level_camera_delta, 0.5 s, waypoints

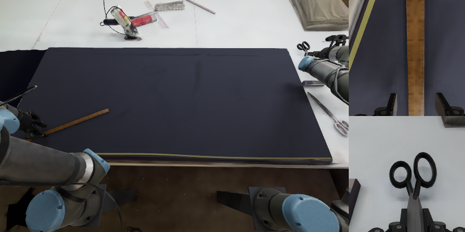R 845 718 761, 1 69 72, 100 0 -1, 22. L -645 703 249, 0 100 1, -40 -1 91, 52. Camera 762, -1 91 42, 100 1 0

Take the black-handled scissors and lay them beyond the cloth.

R500522500500500500478 L500516501500500500500
